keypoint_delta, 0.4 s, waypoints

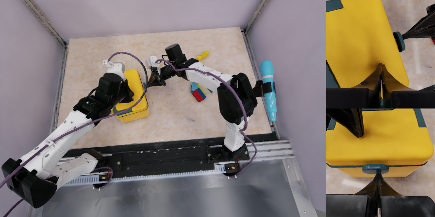R -83 700 369, -92 28 -28, -28 3 96, 0. L -152 667 314, 25 66 71, 96 -28 -8, 0. Camera 840, -1 94 34, 100 2 0

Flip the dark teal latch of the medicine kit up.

R498496500500497498499496498 L499506498492510494492508494
